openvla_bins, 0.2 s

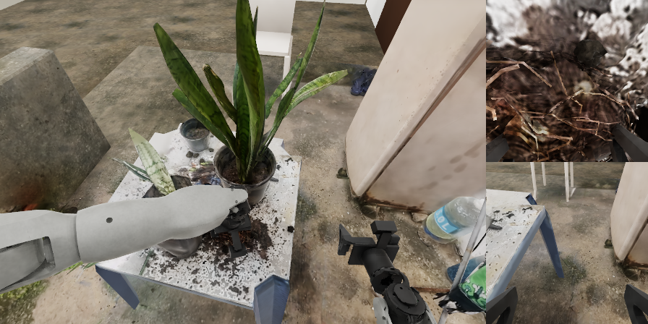R 311 180 646, 3 -48 87, 100 2 -3, 89. L -49 210 759, -16 53 83, -96 12 -26, 72. Base. Camera 743, 0 -65 -76

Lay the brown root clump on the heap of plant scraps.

128 128 128 128 128 128 253 128 128 128 128 128 128 186 128 128 128
